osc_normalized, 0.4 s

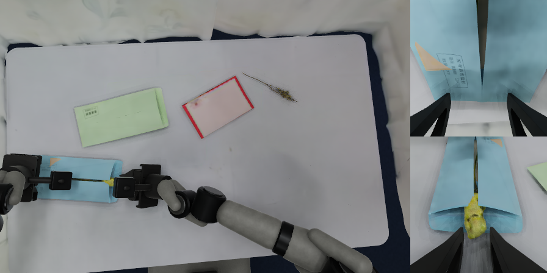R 374 185 22, 13 84 -53, 99 -15 1, 27. L 409 412 19, 4 19 -98, -99 15 -1, 59. Camera 414 17 742, 9 -7 -99, -7 -100 6

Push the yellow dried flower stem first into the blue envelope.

[-0.007, -0.028, -0.004, 0.057, -0.004, 0.008, 0.37, 0.000, -0.004, 0.000, 0.000, 0.000, 0.000, -0.30]
